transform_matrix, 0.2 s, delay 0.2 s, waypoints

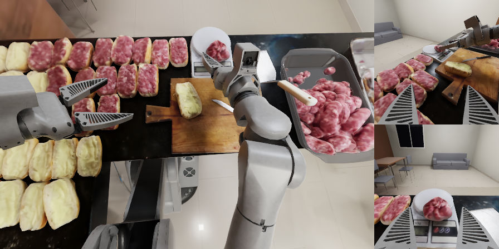R 582 -295 88, 90 -1 -43, -1 -100 0, 114. L 416 29 129, 47 -70 -53, -83 -56 0, 119. Camera 230 -134 494, 27 -6 -96, -8 -100 4
right matrix: 0.432 -0.008 0.902 0.582 0.001 -1.000 -0.009 -0.295 0.902 0.005 -0.432 0.088; gripper: 0.114
left matrix: 0.297 -0.828 0.475 0.416 -0.436 -0.560 -0.705 0.029 0.850 0.003 -0.528 0.129; gripper: 0.119

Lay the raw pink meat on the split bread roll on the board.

right matrix: 0.435 -0.009 0.900 0.605 0.010 -1.000 -0.015 -0.297 0.900 0.015 -0.435 0.068; gripper: 0.103
left matrix: 0.299 -0.828 0.475 0.417 -0.436 -0.561 -0.704 0.029 0.849 0.004 -0.528 0.129
